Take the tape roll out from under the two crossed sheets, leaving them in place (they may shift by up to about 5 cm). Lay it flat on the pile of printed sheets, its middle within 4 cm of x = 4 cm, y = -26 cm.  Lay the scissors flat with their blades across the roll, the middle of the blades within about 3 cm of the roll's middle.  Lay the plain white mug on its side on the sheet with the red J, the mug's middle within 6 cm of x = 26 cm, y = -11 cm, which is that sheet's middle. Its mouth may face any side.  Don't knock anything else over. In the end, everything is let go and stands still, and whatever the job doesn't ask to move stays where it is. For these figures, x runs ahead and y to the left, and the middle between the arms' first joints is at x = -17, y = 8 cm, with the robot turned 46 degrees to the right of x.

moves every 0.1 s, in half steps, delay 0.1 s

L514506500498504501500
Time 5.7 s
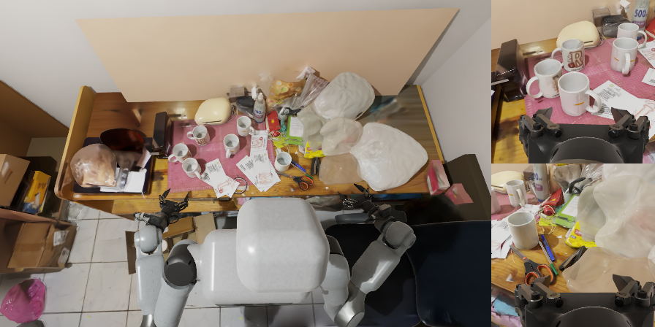C570 R610791322465559573590501543090e581771197 L416787319519555581597504475089e418747174

L527512501495508503500
L550522503491516504488
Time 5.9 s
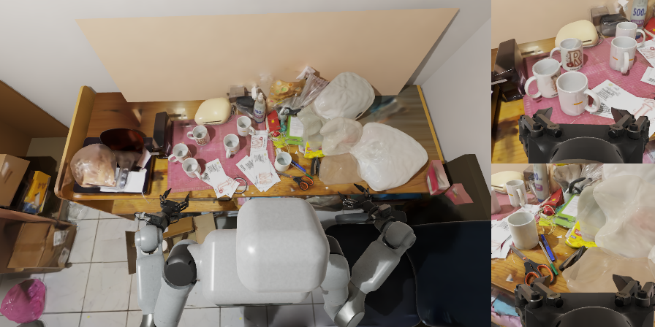C570 R610791322465559573590501543090e581771197 L418788319520556580596504473089e417747174

L565526505490520507488e429478523
L565524505492520505491e427476527
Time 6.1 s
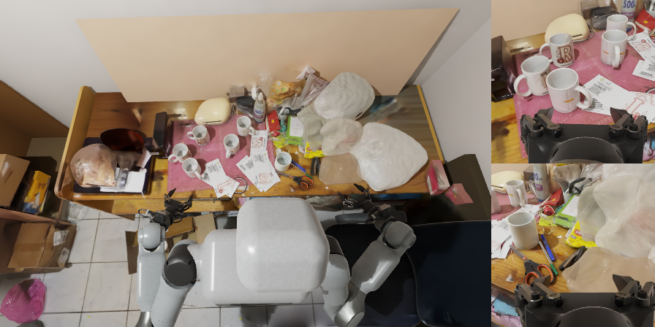C570 R610791322465559573590501543090e581771197 L423790319523559577594505467083e412746176

L568528498489522505487
L568530501489520505489
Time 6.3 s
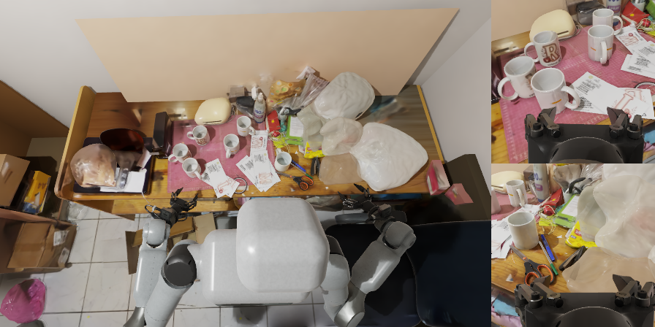C570 R610791322465559573590501543090e581771197 L429793319528562573592506460076e404744179

L570526504489522505493
L572526503489522505489e398472578
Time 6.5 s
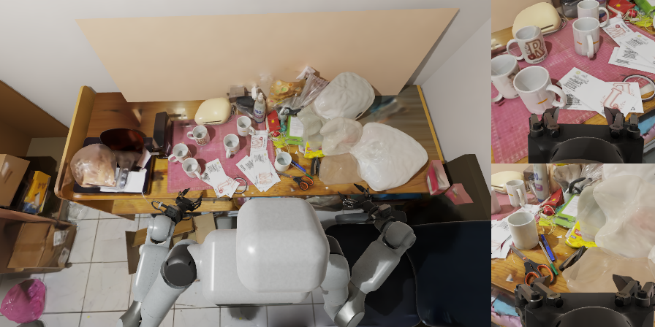C570 R610791322465559573590501543090e581771197 L438797319533567567587505452068e396743186

L570526504490522507490e361432610
L570534497487524509493
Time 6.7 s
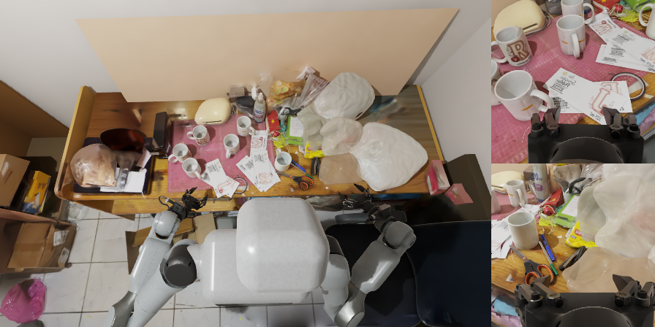C570 R610791322465559573590501543090e581771197 L443798320535569563585505447063e387740193

L568534498487524509488
L566532502488522508489
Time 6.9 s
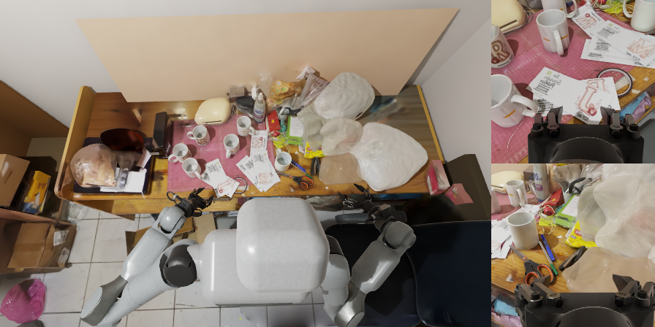C570 R610791322465559573590501543090e581771197 L450801319538573557580505440057e375733207

L563532502488522508493
L562532503488522508488
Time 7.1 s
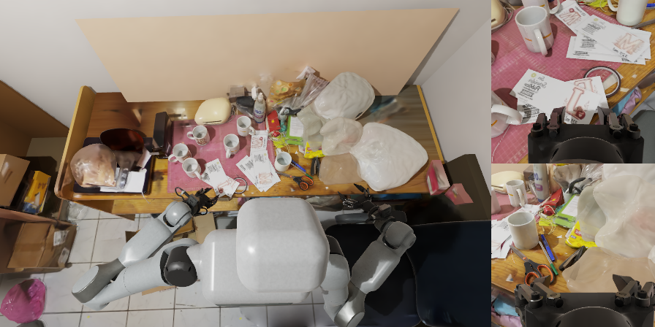C570 R610791322465559573590501543090e581771197 L457804319541576551575504434050e367729222

L560532504490522507490
L565534505488524508493
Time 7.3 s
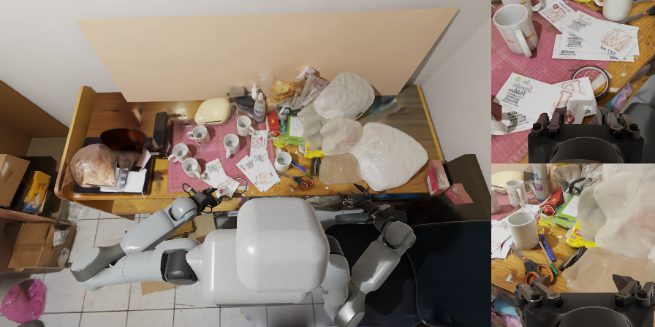C570 R610791322465559573590501543090e581771197 L463807319543578545570502429044e364727236

L541524504493516507500e499478615
L543532508492518510491e508480626
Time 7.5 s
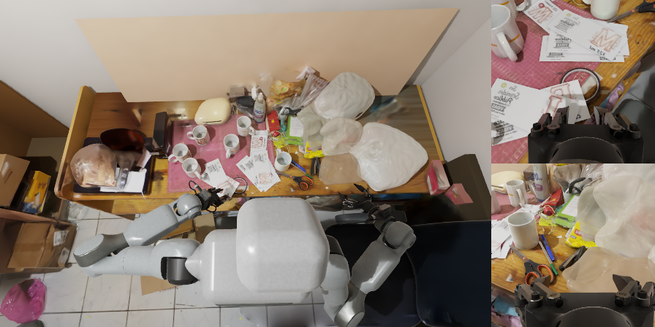C570 R610791322465559573590501543090e581771197 L469809319545580540566501425040e364726247

L553540511491518508491e522488636
L554542513491518508494e531494628
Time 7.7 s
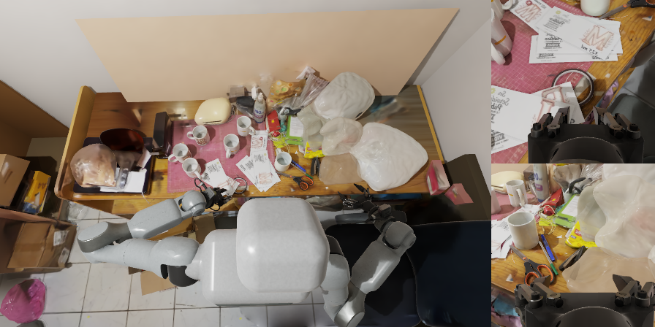C570 R610791322465559573590501543090e581771197 L474812319545582535562499421035e365725259

L528526513497512507500
L517526511498506504500
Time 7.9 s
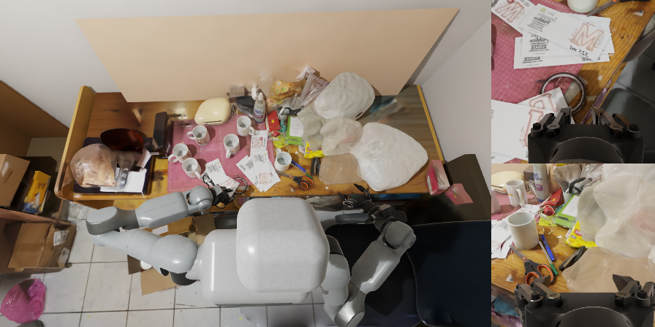C570 R610791322465559573590501543090e581771197 L479816320545584530557499418032e368725270

L518530510
L518528510498502501500e521498546
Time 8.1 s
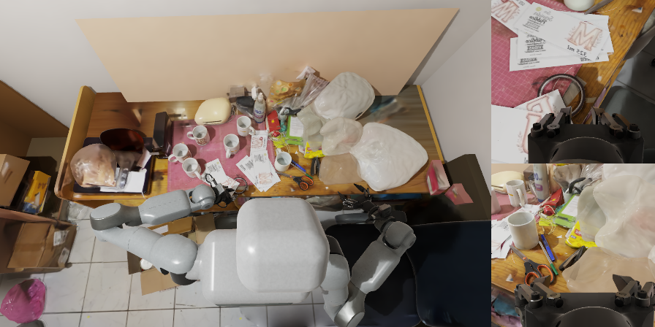C570 R610791322465559573590501543090e581771197 L481818321545585529555499417032e370726274

L512524504e517488544
L507518507499502503500
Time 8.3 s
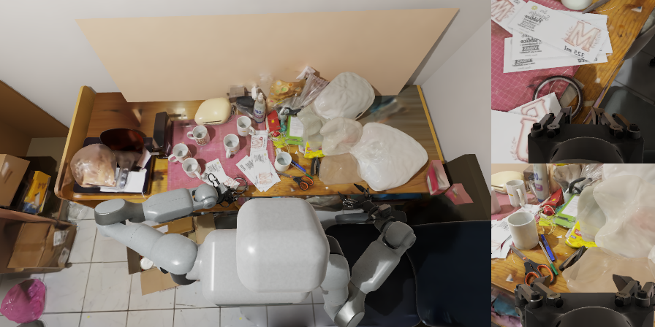C570 R610791322465559573590501543090e581771197 L483821321545585528555498416032e372726278

L507516507
L507512507
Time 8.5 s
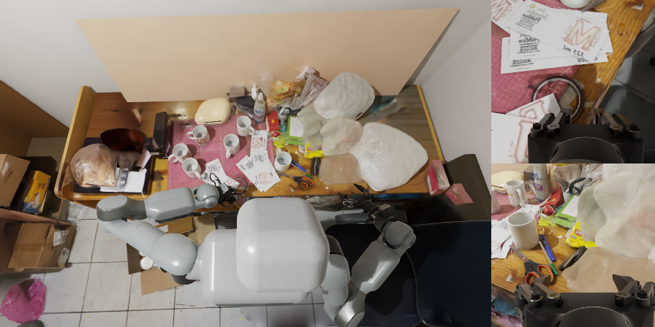C570 R610791322465559573590501543090e581771197 L484822322545585527554498416032e373726280

L505512504498502501500e512480533
L506512501e512474537
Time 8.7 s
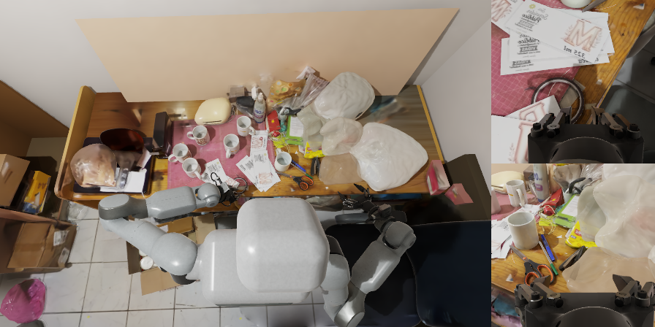C570 R610791322465559573590501543090e581771197 L485823322545585527554498416032e374726282

L501510509
L503510505
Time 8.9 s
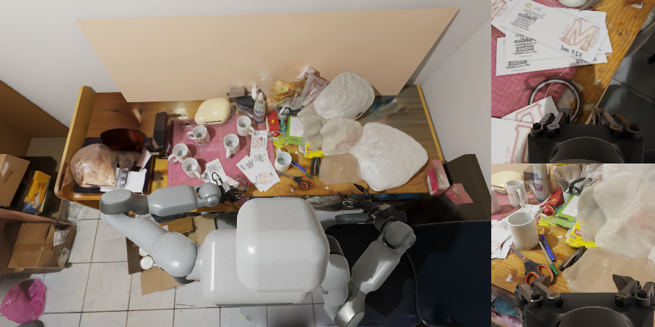C570 R610791322465559573590501543090e581771197 L485824322545585526553497415032e375724286

L502506503
Le504488514
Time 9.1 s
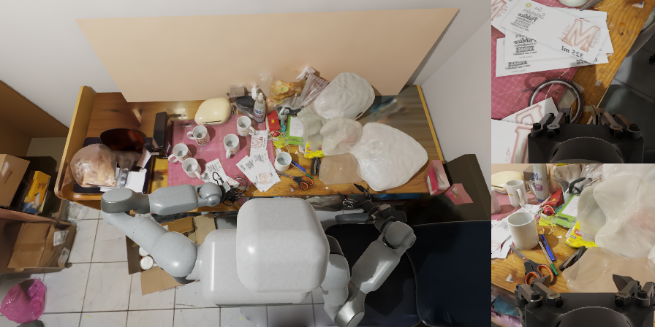C570 R610791322465559573590501543090e581771197 L486825323545585526553498415032e376723287

Le503488512
hold
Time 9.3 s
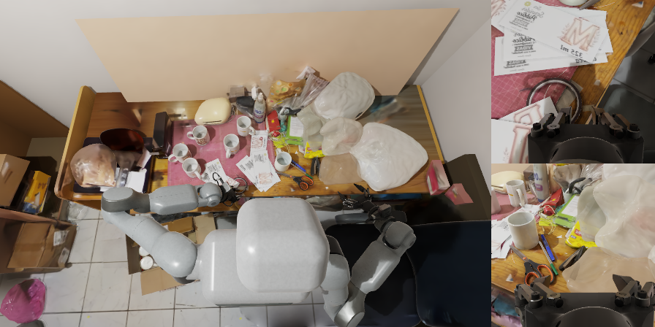C570 R610791322465559573590501543090e581771197 L486825323545585526553497416032e376723288

hold
hold
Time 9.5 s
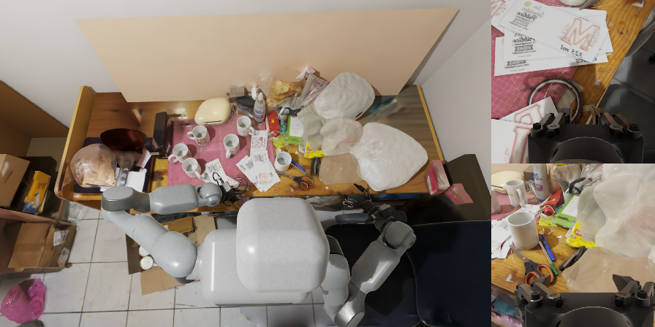C570 R610791322465559573590501543090e581771197 L486825323545586526553497416032e376722288

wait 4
L501504502
L504508502
L504512502
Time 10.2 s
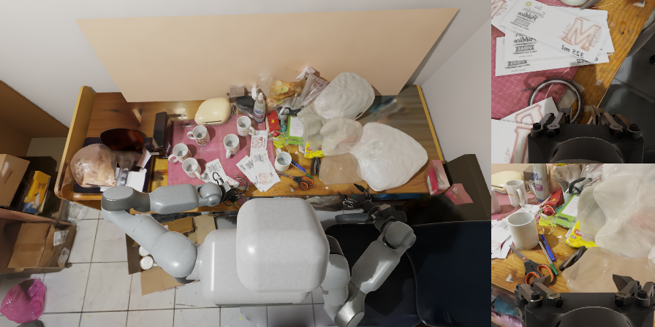C570 R610791322465559573590501543090e581771197 L486826323545585526554498416032e376722289

L503514501e513484527
L503514501e516478532
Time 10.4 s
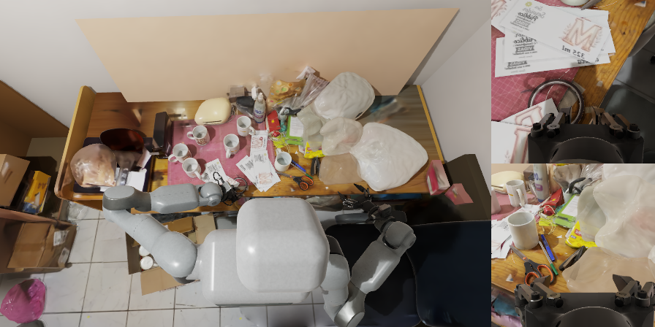C570 R610791322465559573590501543090e581771197 L487827324545585526554497416032e377722290

L501510504
L501508502
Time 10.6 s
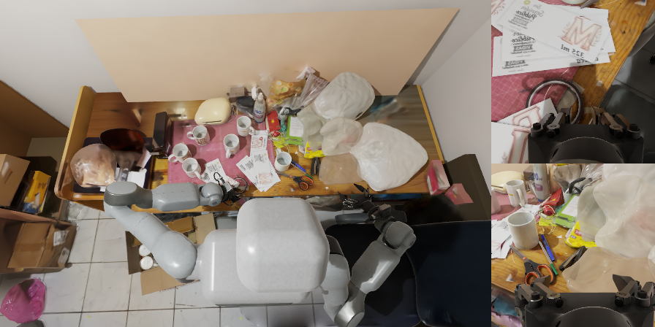C570 R610791322465559573590501543090e581771197 L487828324545585526553498415032e379720293

L503508501
L504510502e514486522
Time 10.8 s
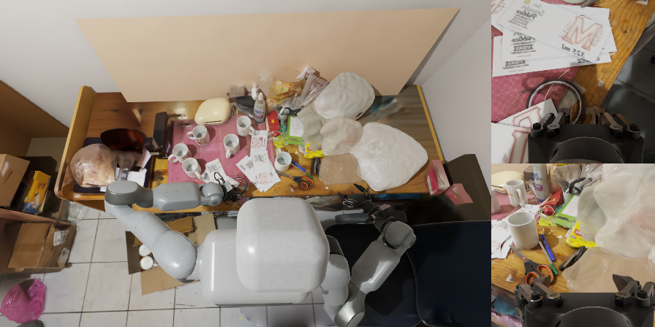C570 R610791322465559573590501543090e581771197 L487829325545585526553498416032e380720294

L504512499e518484527
L499506503
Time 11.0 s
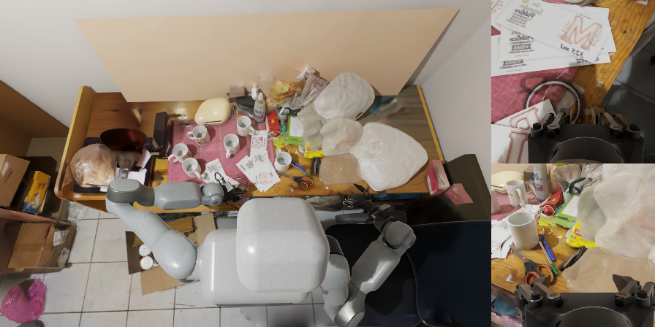C570 R610791322465559573590501543090e581771197 L488830324545585526554497416032e380719296

L500506500
L504508502
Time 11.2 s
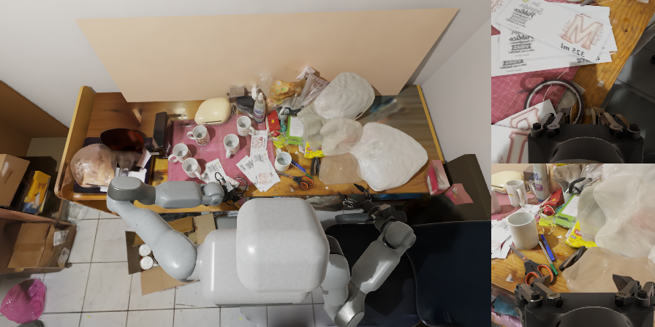C570 R610791322465559573590501543090e581771197 L488830325545585526553498416032e381718297

L504510502e515490519
L503510501e516488521
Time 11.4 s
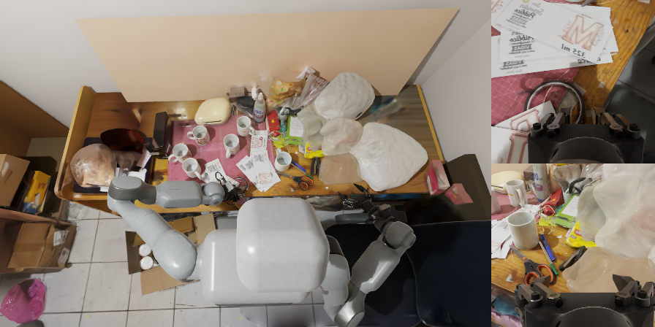C570 R610791322465559573590501543090e581771197 L488831325545585526554498416032e382718298

L501508502
L501508502
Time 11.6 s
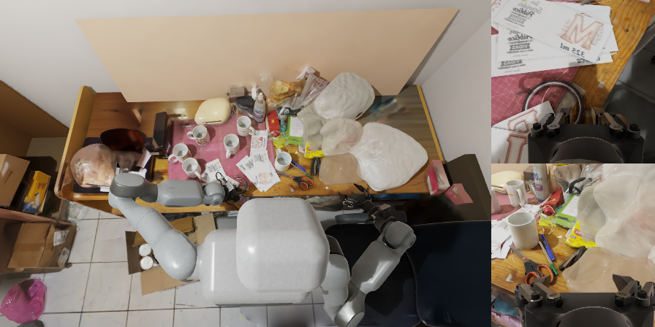C570 R610791322465559573590501543090e581771197 L489832325545585526553498415032e384717300

L503510501
L502512499
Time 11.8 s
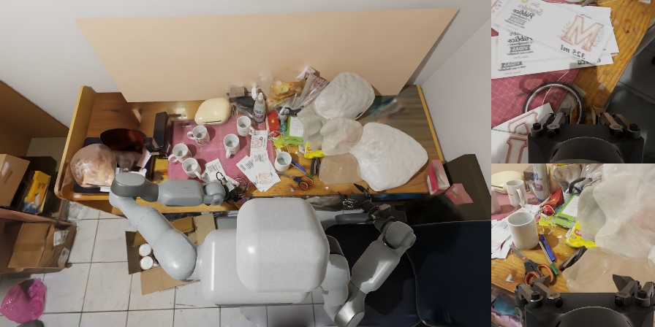C570 R610791322465559573590501543090e581771197 L489832326545585526553498415032e384717300

L500500500500500500500
L500500500
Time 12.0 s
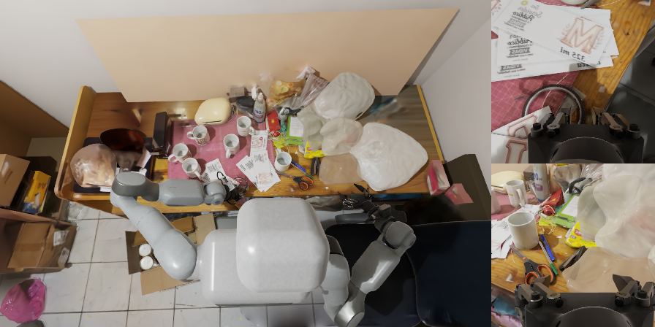C570 R610791322465559573590501543090e581771197 L490832326546585527553498415031e385717301

hold
hold
L499500498500500500468
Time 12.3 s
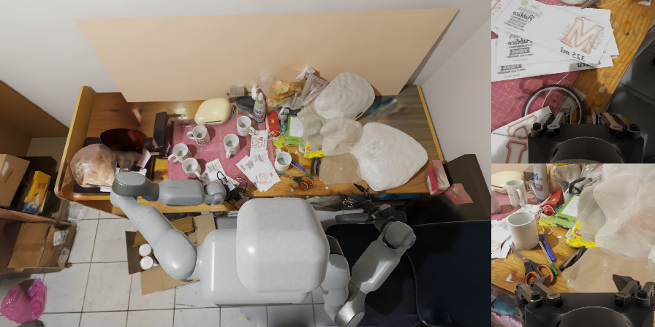C570 R610791322465559573590501543090e581771197 L490832326546585527553498415031e385717301

L499500498500500500468
L500500500500500500480
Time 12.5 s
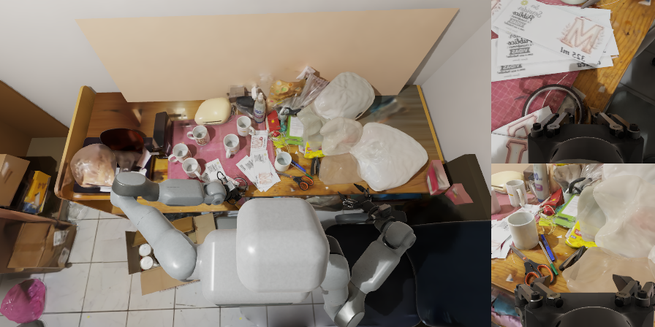C570 R610791322465559573590501543090e581771197 L490832326546585527553498415013e385717301

L500500500500500500494
L500500500500500500494
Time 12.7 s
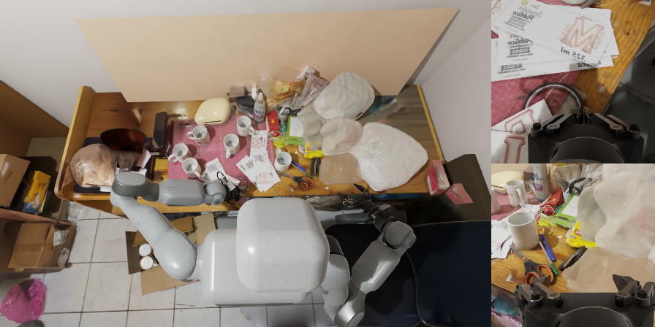C570 R610791322465559573590501543090e581771197 L490832326546585527553498415006e385717301

L500500500500500500494
hold
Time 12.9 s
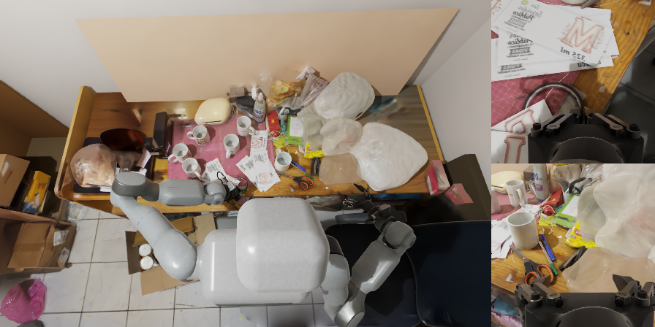C570 R610791322465559573590501543090e581771197 L490832326546585527553498415006e385717301

hold
L504496499
L507492500
L523486502
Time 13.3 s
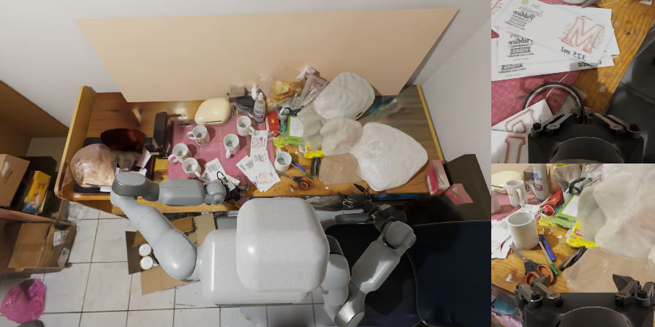C570 R610791322465559573590501543090e581771197 L490832326545585527553498416006e385717301

L535484503500496500494
L552482507502492499494
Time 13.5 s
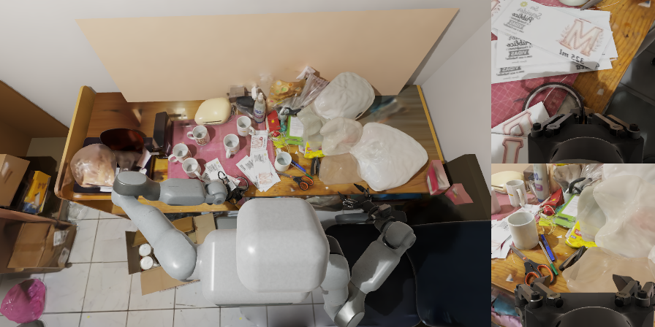C570 R610791322465559573590501543090e581771197 L492831327545585527554498416006e386718302

L563486502501492497494e547512539
L568490506499490498494e555514543
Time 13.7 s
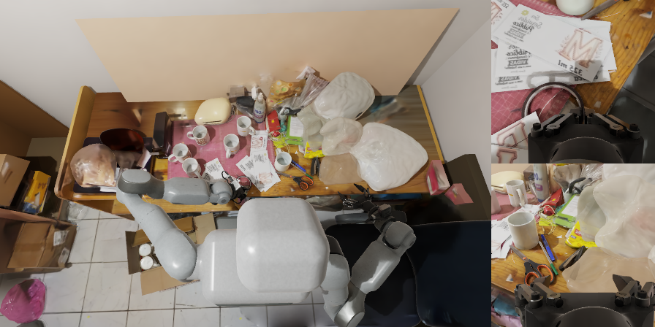C570 R610791322465559573590501543090e581771197 L499829327544585529558498418006e391720306

L566492514500488500494
L567494518502484499494
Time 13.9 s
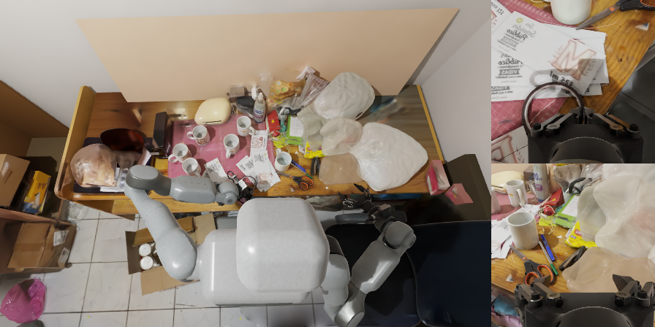C570 R610791322465559573590501543090e581771197 L504828328543585530561498420006e396721310

L566496514501484497494
L540498507499490498494
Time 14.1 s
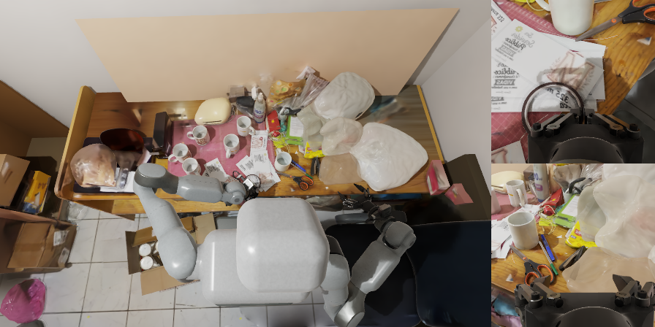C570 R610791322465559573590501543090e581771197 L511828330541585533565498424006e401725312

L534498509500492500494
L537498512500490500494e542512520
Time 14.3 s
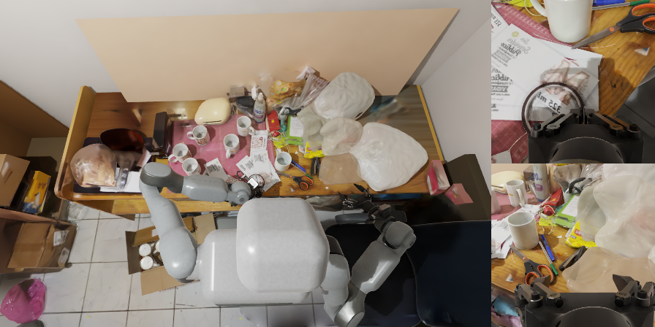C570 R610791322465559573590501543090e581771197 L515828331540585534568498426006e405727314

L544496509501490497494e544512519
L523498509500494500494
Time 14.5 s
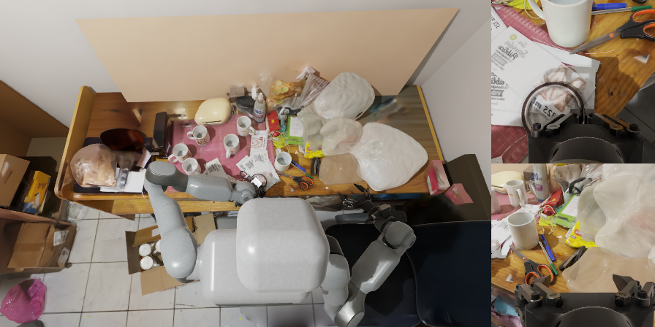C570 R610791322465559573590501543090e581771197 L519827331539585536570498429006e409728316

L519504507
L519506507500498500494
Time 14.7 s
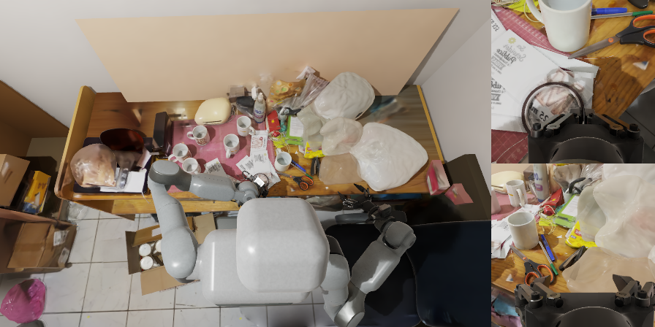C570 R610791322465559573590501543090e581771197 L521827332538585536571498430006e412729317

L519506504
L517504503500498500494
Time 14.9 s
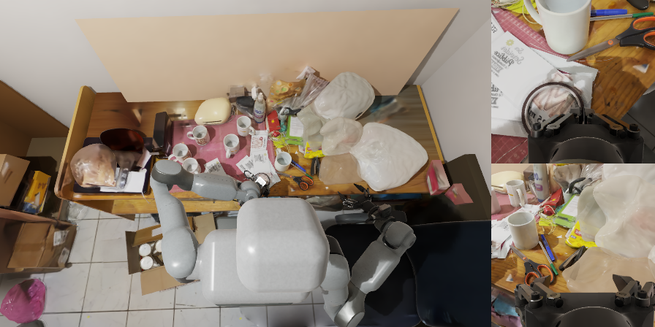C570 R610791322465559573590501543090e581771197 L523828333538585536572498430006e414730318

L515504505
L514504503502498499494
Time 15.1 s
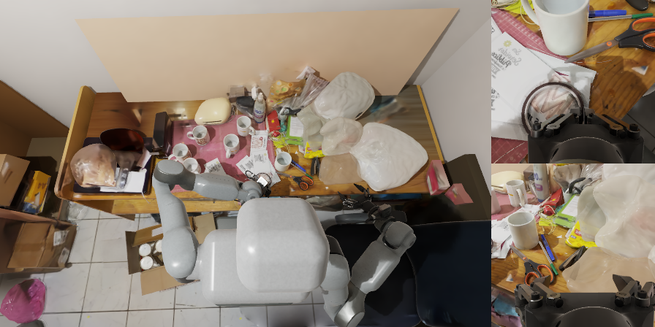C570 R610791322465559573590501543090e581771197 L525828333538585537572498431006e415730318

L511504502
L513504501500498500494
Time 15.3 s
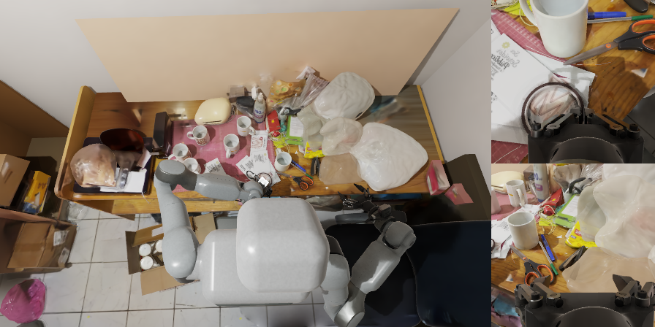C570 R610791322465559573590501543090e581771197 L526829333537585537573498431006e416731318

L509502503
L507500503
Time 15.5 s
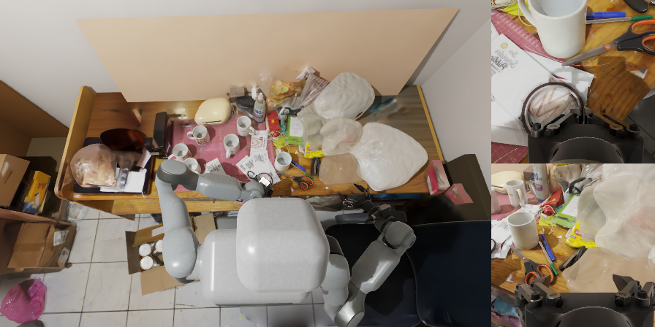C570 R610791322465559573590501543090e581771197 L527829333537585538573498432006e418732318

hold
hold
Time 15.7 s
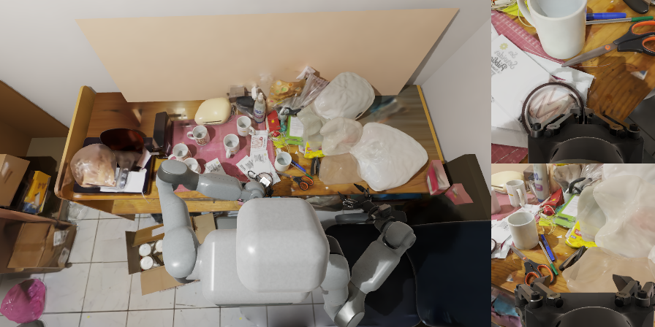C570 R610791322465559573590501543090e581771197 L527829334537585538573499432006e418732319

hold
hold
L502500499499500498518
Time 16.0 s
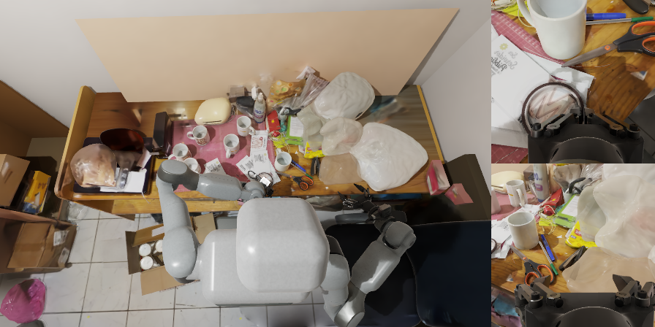C570 R610791322465559573590501543090e581771197 L527829334537585538573498432006e418732319

L502500499499500498518
L500500500500498500514
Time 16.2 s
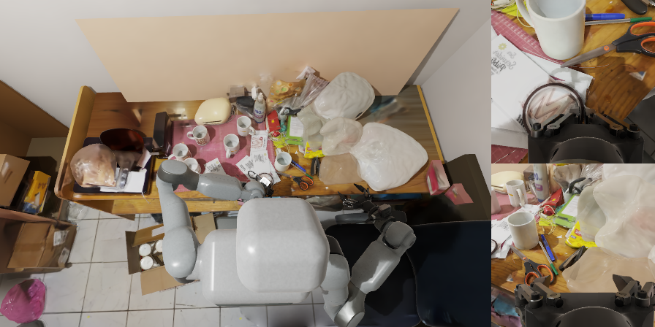C570 R610791322465559573590501543090e581771197 L528829334538585537573498432014e418732319

L500500500500498500505
hold
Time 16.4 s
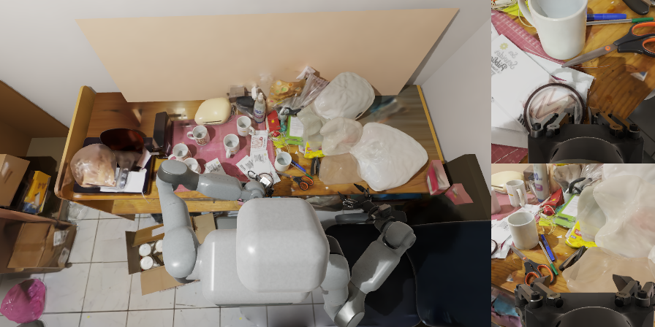C570 R610791322465559573590501543090e581771197 L527829334537585538573498432022e418732318

hold
hold
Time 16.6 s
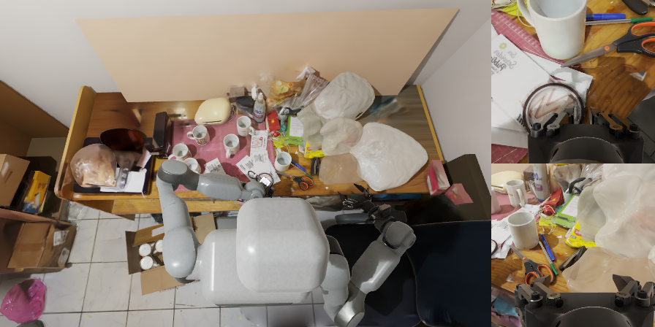C570 R610791322465559573590501543090e581771197 L528829334537585538573498432023e418732318

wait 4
L497484499
L495470496
L500452507511504491509
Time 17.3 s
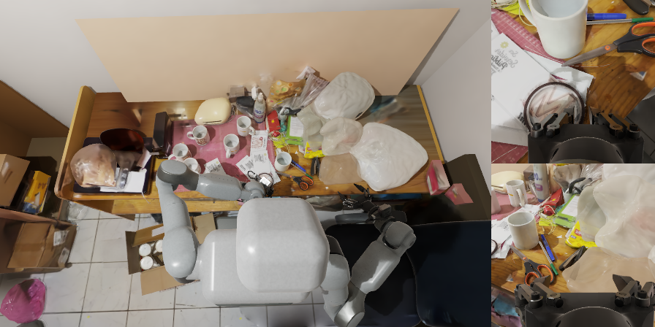C570 R610791322465559573590501543090e581771197 L527827333537585537574498433023e416731318

L502444518520506482509
L501464521522506479519
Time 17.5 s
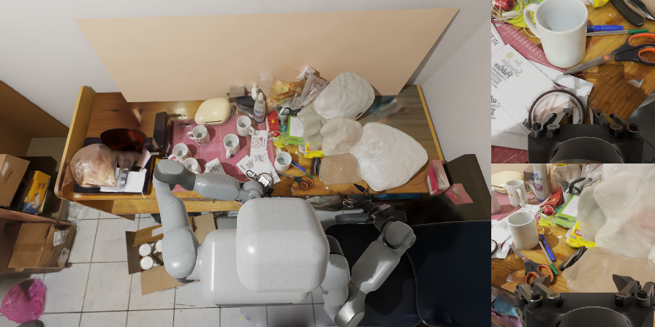C570 R610791322465559573590501543090e581771197 L527822335541581542573498432028e414730318

L506482524524506475514
L502494525524506475521e457528464
